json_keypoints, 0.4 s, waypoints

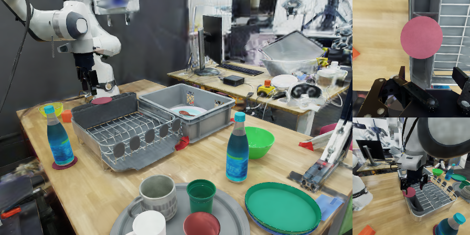R 478 468 209, -4 1 -100, 9 -100 -1, 88. Camera 236 -520 515, 51 75 -42, 81 -58 -6
{"arm": {"points": [483.2, 467.6, 329.1, 473.1, 522.0, 209.7, 483.1, 414.5, 208.7]}}

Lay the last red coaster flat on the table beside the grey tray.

{"arm": {"points": [485.0, 479.8, 327.2, 480.7, 533.4, 207.1, 489.7, 426.1, 207.2]}}
